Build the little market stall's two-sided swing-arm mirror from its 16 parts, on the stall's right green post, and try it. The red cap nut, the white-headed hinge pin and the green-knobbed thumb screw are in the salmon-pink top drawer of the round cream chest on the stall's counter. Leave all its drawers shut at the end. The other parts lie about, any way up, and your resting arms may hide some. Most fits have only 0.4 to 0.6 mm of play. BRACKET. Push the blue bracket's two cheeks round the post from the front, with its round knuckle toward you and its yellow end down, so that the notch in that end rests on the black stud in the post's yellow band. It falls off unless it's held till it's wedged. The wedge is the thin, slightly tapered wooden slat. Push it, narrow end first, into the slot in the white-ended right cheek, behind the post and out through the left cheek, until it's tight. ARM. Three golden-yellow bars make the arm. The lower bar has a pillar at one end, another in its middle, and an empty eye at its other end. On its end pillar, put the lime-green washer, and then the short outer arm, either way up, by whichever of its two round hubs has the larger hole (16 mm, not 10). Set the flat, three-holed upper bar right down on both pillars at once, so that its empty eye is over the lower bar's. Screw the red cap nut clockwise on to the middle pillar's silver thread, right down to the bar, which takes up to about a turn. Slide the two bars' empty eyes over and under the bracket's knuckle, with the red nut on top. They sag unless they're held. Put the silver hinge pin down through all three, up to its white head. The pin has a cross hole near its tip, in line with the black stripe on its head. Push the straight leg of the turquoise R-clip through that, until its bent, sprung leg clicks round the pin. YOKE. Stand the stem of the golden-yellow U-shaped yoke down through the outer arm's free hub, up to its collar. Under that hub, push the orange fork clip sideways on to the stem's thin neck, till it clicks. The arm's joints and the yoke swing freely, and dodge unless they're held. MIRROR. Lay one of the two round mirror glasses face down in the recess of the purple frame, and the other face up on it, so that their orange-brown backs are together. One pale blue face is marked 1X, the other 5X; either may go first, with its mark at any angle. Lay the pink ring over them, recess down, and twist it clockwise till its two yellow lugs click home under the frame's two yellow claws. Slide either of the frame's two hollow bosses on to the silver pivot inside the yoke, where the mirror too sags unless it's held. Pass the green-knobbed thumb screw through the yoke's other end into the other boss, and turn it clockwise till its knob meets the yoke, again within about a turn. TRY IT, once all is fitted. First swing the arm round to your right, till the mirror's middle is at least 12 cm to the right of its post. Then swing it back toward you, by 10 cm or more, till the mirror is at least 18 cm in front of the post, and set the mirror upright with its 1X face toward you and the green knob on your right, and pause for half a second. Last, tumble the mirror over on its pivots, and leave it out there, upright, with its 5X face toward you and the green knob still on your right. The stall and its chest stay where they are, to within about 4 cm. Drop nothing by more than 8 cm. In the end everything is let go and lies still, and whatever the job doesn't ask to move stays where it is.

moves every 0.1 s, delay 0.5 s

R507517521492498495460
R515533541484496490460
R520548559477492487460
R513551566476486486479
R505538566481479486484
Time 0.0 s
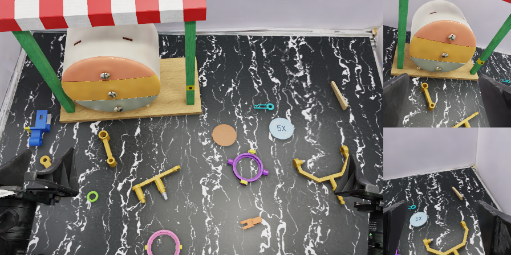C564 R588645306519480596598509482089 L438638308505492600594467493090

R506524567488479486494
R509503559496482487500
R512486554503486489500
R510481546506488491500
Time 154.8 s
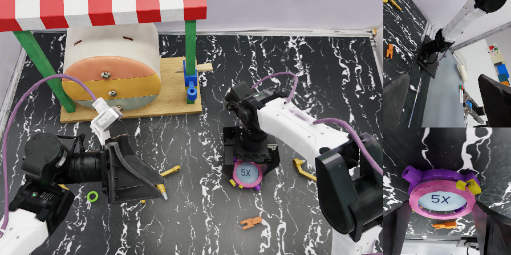C564 R538709324500600494600501502079 L487650298600500506503413451090

R498506501503499499490
R498506500503499499490
R498506500503499499490
R498505500
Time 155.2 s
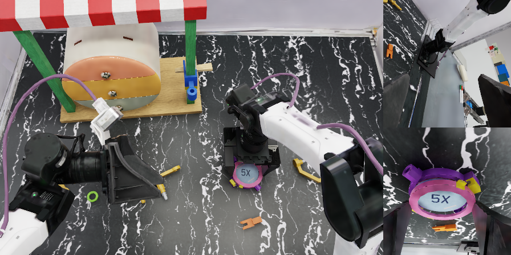C564 R538709324499600500600501502079 L487650298600500506503413451090

R498505501
R498505500
R498505500
R499500500501500500490
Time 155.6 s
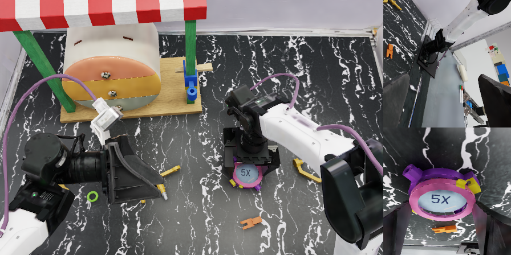C564 R538709324500600501600500503079 L487650298600500506503413451090

R500496500500500500490
R500496501499500500490
R500496503498500500490
R499496504
R497496505497499501490
R496496504
R496496504
R496497504
R496497504
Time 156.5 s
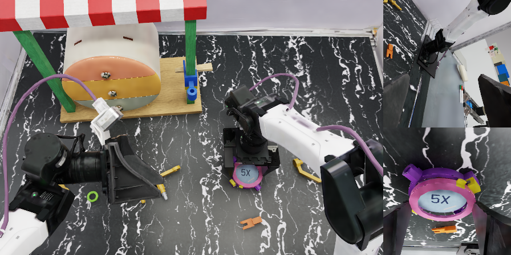C564 R538709324501600500600499503079 L487650298600500506503413451090

R496496504
R497497504
R498497503
R500498502
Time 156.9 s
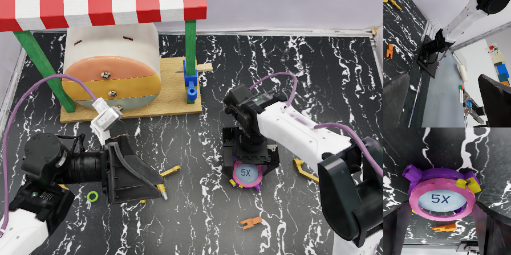C564 R538709324501600499600499503079 L487650298600500506503413451090

hold
hold
hold
hold
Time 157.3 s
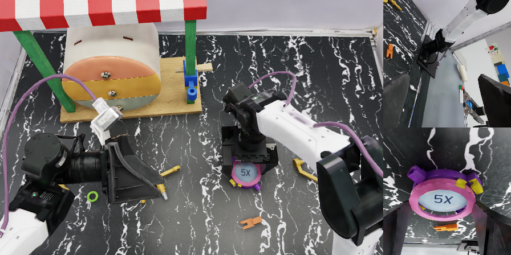C564 R537708324500600498600500503079 L487650298600500506503413451090

hold
R501501500
R500501500
R501503500
